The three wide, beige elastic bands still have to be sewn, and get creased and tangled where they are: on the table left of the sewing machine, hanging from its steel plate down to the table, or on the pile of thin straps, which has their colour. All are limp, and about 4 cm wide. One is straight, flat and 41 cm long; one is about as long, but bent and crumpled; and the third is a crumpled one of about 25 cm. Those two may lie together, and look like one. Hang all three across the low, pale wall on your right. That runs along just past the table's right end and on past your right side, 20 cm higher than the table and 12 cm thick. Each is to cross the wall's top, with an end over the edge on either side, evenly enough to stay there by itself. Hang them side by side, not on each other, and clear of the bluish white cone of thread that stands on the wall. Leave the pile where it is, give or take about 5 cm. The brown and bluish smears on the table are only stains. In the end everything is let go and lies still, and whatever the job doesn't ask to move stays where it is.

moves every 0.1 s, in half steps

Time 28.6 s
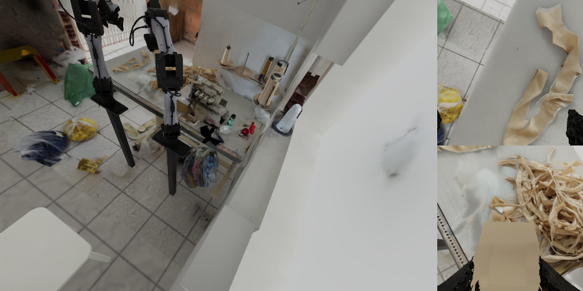C552 R441626490480581556587489548041 L360646570506589545599500488094

R542448456504508502500
R536446457504506502500
R531450461507506503500
R527454462507506503500
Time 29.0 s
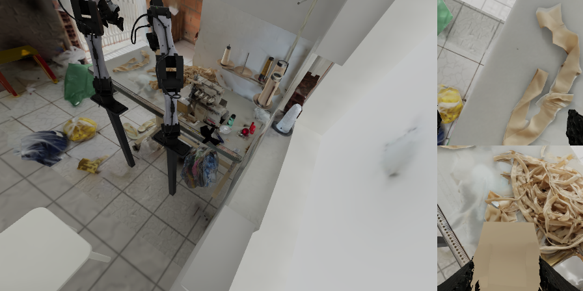C552 R445623487481581556589489545041 L360646570506589545599500488094

R528458463504506502500
R529458462504506502500
R527458466504506502500
R522462469507504503500
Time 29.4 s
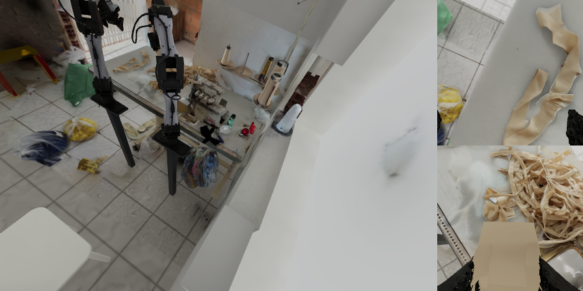C552 R447622486483582555589490544041 L360646570506589545599500488094

R516462471507504503500
R515464472507502503500
R513464474507502503500
R514464475507502503500
